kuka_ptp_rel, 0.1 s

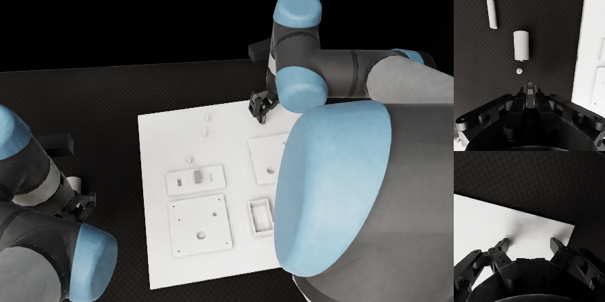R joints -181 -51 89 -128 -90 -25, 681 -129 15, 0 0 -100, 40 -92 0, 78. L joints -197 -89 133 -134 -90 -25, 410 266 79, -1 0 -100, 14 -99 0, 9. Camera 153 -8 760, 50 0 -87, -1 -100 0

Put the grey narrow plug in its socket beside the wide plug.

L: PTP_REL {A1 0.13, A2 0.04, A3 0.17, A4 -0.18, A5 0.00, A6 0.13}
L: GRIP(0.3)
